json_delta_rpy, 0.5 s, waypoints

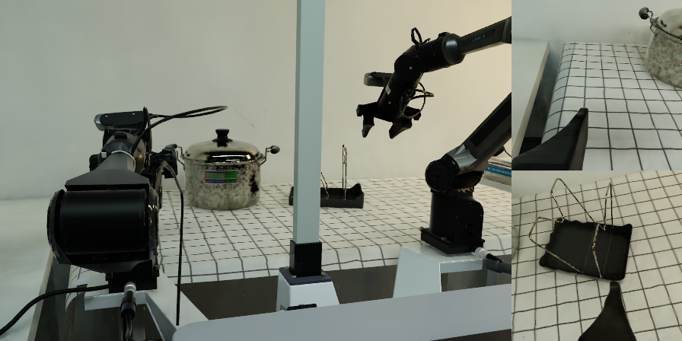R 258 -284 208, 70 -8 -71, -18 -98 -7, 60. L 174 285 154, 94 -7 -34, -5 -100 6, 100. Camera -736 299 326, 95 -26 -19, -27 -96 1

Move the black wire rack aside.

{"right": {"position": {"x": 75.4, "y": 27.3, "z": -17.1}, "rotation": {"roll": -3.2, "pitch": 5.9, "yaw": -8.2}, "grip": 0.48}}
